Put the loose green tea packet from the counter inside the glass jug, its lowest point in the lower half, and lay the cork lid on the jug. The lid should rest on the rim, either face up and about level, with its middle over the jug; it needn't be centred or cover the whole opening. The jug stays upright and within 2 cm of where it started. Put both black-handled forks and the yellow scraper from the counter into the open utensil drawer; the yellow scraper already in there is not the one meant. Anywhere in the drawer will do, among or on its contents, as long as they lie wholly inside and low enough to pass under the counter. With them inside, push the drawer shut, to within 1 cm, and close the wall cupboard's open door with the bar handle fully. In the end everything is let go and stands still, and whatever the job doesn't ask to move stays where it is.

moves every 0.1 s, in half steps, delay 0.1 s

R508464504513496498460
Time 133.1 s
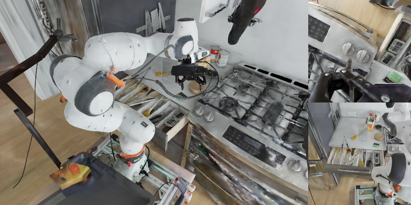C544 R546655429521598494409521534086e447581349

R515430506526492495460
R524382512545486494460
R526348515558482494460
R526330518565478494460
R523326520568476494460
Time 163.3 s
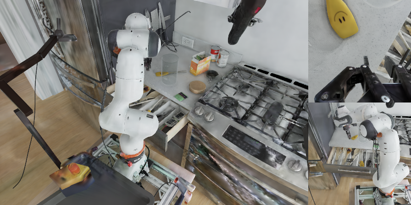C544 R490693539506599490474492404033e478592432

R631494615490460510500
R643500598494460512500
R653502585498458511500
R655496557504460512500
R650492530508460514500
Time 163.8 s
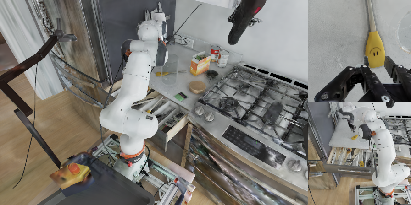C544 R516692555506599487501487401033e488611446

R624494502508466514500
R598496487507472512500
R552500493506482511500
R518502504504488509500
R494504509504492509500
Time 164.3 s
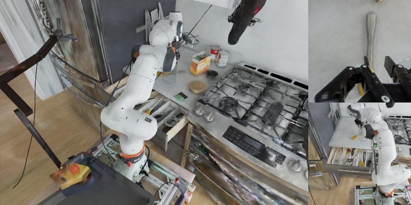C544 R539690554504600491519490402033e497617447

R487504512505496506500
R490504510505498506500
R494504509504498505500
R496504505504500505500
R500504503
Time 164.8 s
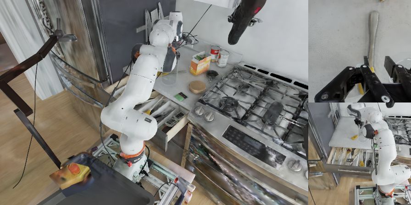C544 R537690555503600492521492403033e497617446

R501506502
R498506501
R496506501
R496504501
R496500501
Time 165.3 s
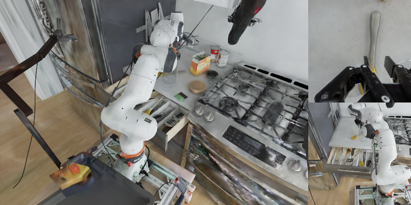C544 R538691555502600493521493402033e498617446

hold
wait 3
R501498492504488502500
R504498485508478501500
R505498476510474503500
R504494465508474504500
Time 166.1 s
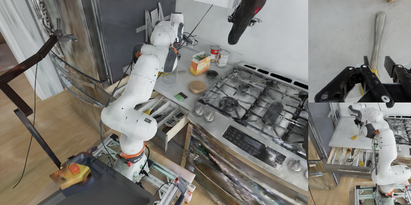C544 R538692557501600497527497404033e498616445

R501490464505482504500
R496488468501488502500
R494490475
R491492482
R492494486
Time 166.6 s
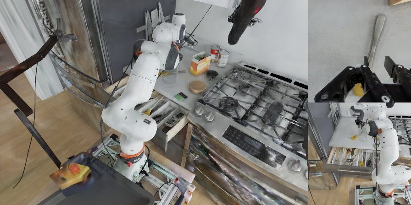C544 R539692554500600500536500407033e499610441

R495494486
R499494488
R500494490
R501496494
hold
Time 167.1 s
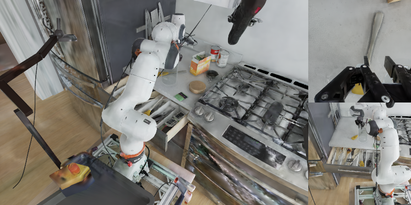C544 R538691552500600500537500407033e499608440

hold
hold
R501502504
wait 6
R501532504
R501564504
R501590502
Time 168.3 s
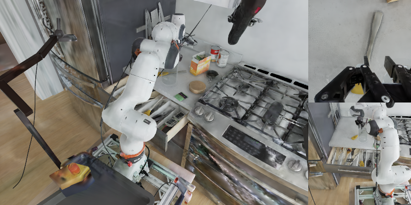C544 R538692552500600500537500407033e499607440

R502604499
R503586498
R506562498
R508540497
R508530497
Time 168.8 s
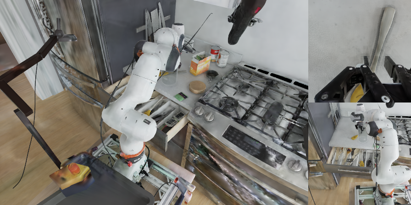C544 R537707553498600500537501407033e501611442

R508520497
R508514497
R508510497
R508508497
R508508497
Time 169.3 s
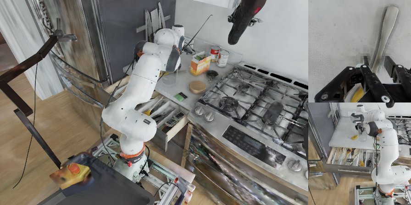C544 R537709553498600500537501407033e501612442

R508508497
R508508497
R508506497
R504504499
R502500499
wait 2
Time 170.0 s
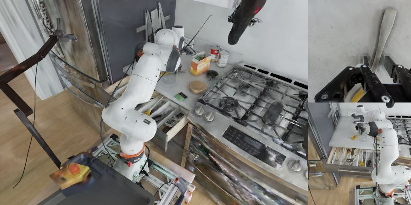C544 R538710552500600500537500407033e501612442

hold
hold
hold
hold
hold
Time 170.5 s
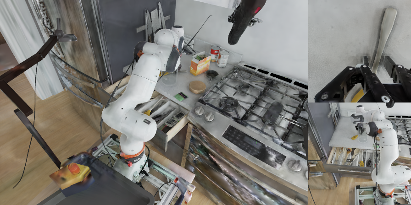C544 R538710552500600500537500407033e501613442

hold
R500498500500500500466
R500498500500500500466
R500498500501500502468
R500498500501500502477
R500498500500500500486
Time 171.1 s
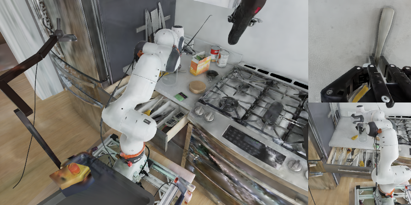C544 R538710552500600500537500407012e501612442

R499498498500500500490
R495480506500502500490
R492462513500502500490
R471450524497506500490
R448446531494510499490
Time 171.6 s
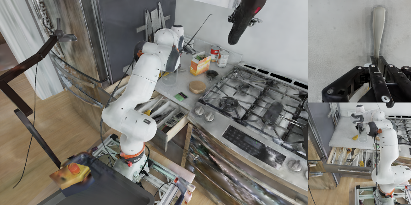C544 R538708554501600501536501407010e500612442

R415452533490518500490
R394462535488524497490
R375470523486530495490
R364476512486536495490
R363480487488542494490
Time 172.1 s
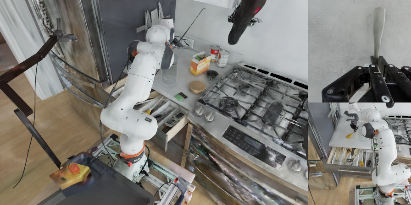C544 R519700560502600498524497403010e493612445

R365478466491546494490
R372478438491550494490
R374480414492552496490
R380488393495554496490
R381496381499558498490
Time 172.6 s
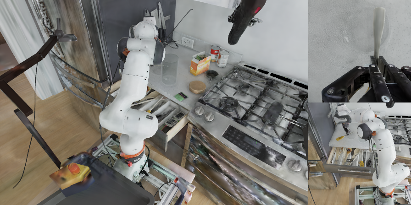C544 R493697556504600493494493400010e482605443

R390512370502560499490
R398526359504562499490
R412548356506560501490
R424564355507560502490
R443586363510556503490
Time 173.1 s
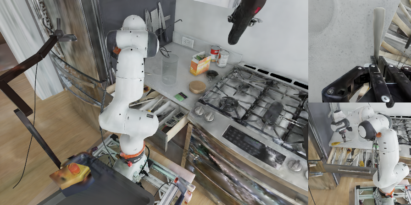C544 R472702537503600494458496409010e475591431

R456600371510550503490
R469602396510540503490
R478598417507530502490
R485582446505520504490
R490570467504514502490
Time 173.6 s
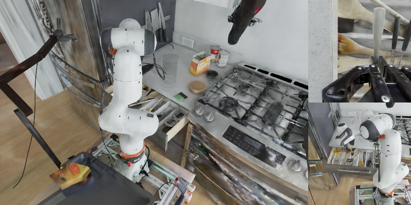C544 R465722518501600499436500424010e473586425

R492562486501508502490
R493560498
R492546503
R495530506
R495518506
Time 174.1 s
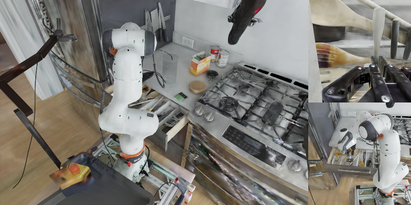C544 R464731514500600500432500427010e473588428

R494510509
R494506509
R496506508
R496506508
R499506508
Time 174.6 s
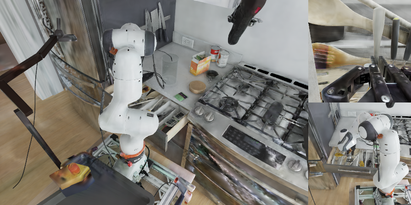C544 R464732514500600500432500427010e473589428

R500506507
R502504506
R501502504
hold
hold
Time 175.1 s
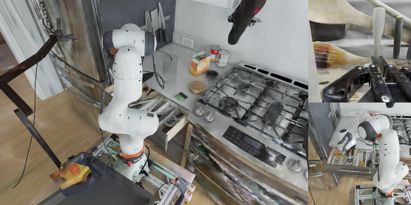C544 R464733515500600500432500427010e473590429

hold
hold
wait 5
R500498497500500500524
R500496497500500500524
R500496497500500500523
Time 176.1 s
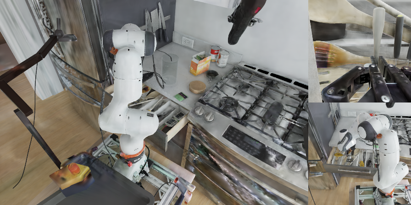C544 R464733516500600500432500427014e473590430

R500496497500500500516
R500494497500500500507
R500494497
R501462494
R502430493502504499500
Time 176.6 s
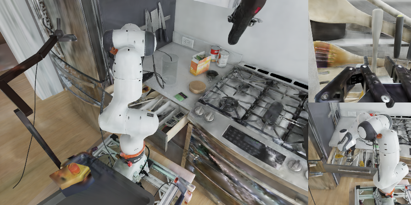C544 R464733516500600500432500427033e472589428

R520404460503526498500
R535388426503548498500
R561398387503570498500
R580412363503582498500
R598426354503584500500
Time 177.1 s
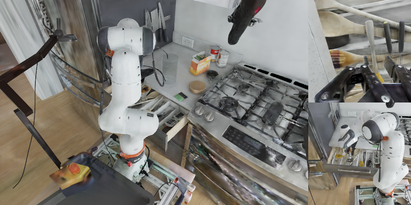C544 R469718511503600504417505445033e472581416

R605436357501584502500
R614442368502580503500
R618444377502576506500
R622448389502570509500
R625452400502568509500
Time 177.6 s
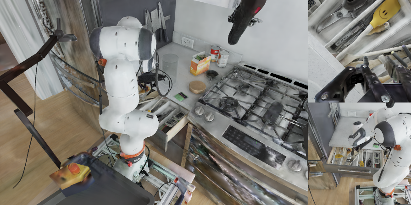C544 R491707491506600504400506493033e472573394

R628456414502568509500
R628460424500568510500
R630462443501572512500
R634462460500576513500
R630462493498580511500
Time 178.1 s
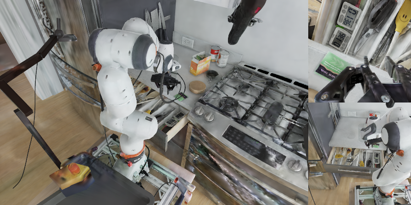C544 R518699477505600504407503536033e473572384

R624464520496584511500
R603474541493576510500
R584488552493566510500
R552502543493544510500
R527510530494524509500
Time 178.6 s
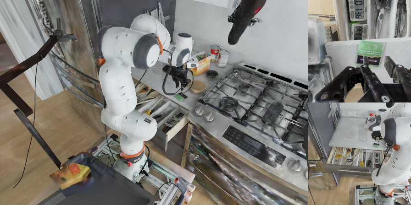C544 R539690479504600503434501575033e477572388

R512512516494512509500
R503510508496506508500
R501508504496504508500
R500506503498502507500
R501506504498502507500
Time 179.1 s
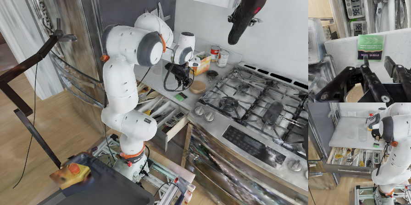C544 R542691481502600501439501580033e479573393

R501504504
R500504503
hold
hold
hold
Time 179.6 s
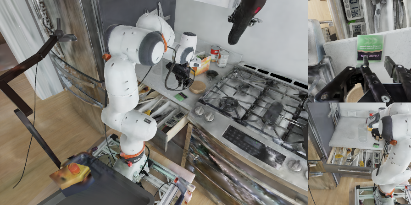C544 R542692482500600499441500581033e480574395

hold
hold
hold
hold
hold
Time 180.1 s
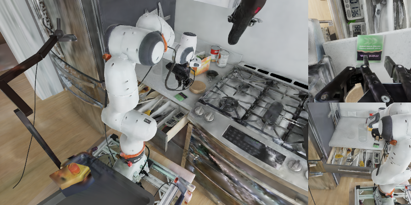C544 R542692482500600499440500580033e480574395

hold
R500530497502502499540
R499562496502504499540
R501590494502506499540
R503610498502508499537
R506596501502506496529
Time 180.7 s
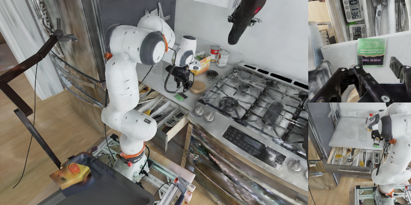C544 R541698481499600499441500581056e482575397

R506576505502504496521
R508554507504502495512
R505540506505502496500
R505528506505502496500
R504520505505502496500
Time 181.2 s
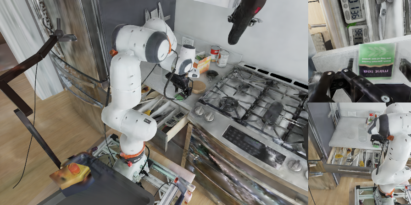C544 R541710481498600498442501582081e485577403

R505514504505502496500
R505510504505502496500
R505510504504500495500
R504510505504500495500
R501510502
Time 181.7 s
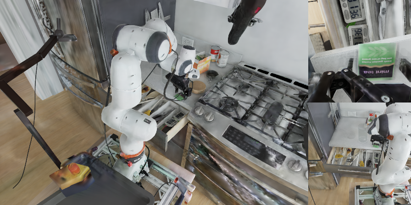C544 R542711481499600499443500582081e485577404

R500508500
R502504499
hold
hold
hold
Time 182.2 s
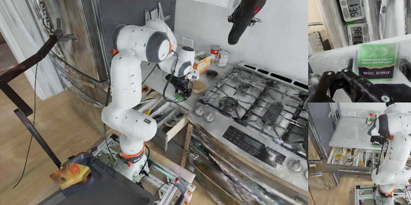C544 R542712481500600500443500582081e486577404

R502498499500500500460
R502498499500500500460
R500498500500500500460
R500498500500500500460
R502500499500500500460
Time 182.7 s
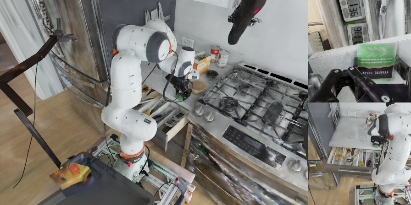C544 R542712481500600500443500582067e486577404

R502500499500500500460
R495486494500496500460
R489472488500494500490
R480478480500488500490
R471486472500484500490
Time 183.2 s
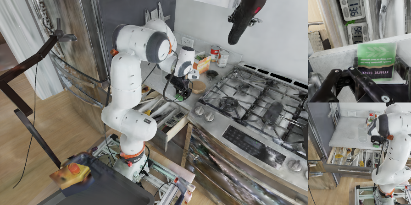C544 R542711481500600500442500581066e485577404

R471498472498486501490
R476506478500490500490
R485504486500492500490
R490500493
R491498494
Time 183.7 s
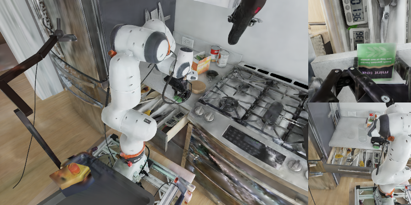C544 R539712478500600500438500579066e484576402

R491498494
R491498494
R491498494
R494498495
R496498498
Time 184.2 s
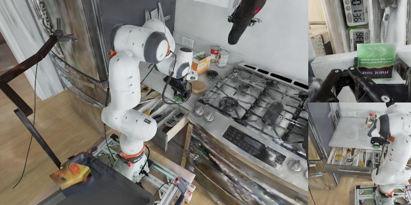C544 R539712478500600500437500577066e484576401

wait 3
R502498503
R502498503
R502498503
hold
hold
R503498500500502500515
R503498500500502500515
